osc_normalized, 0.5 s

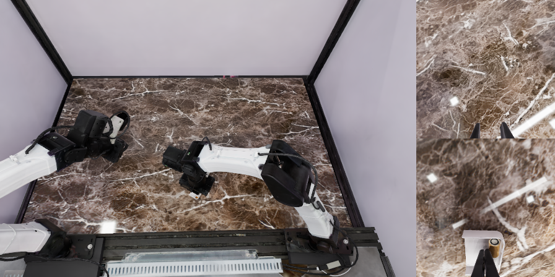R 178 -20 18, -3 -1 -100, -49 -87 2, 0. L 294 226 136, 50 -29 -81, -50 -87 0, 21. Camera -114 -30 838, 52 -3 -85, -3 -100 2

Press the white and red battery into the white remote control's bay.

[0.002, -0.004, 0.004, 0.011, 0.001, -0.001, 1.00, 0.000, 0.000, 0.000, 0.000, 0.000, 0.000, 0.58]
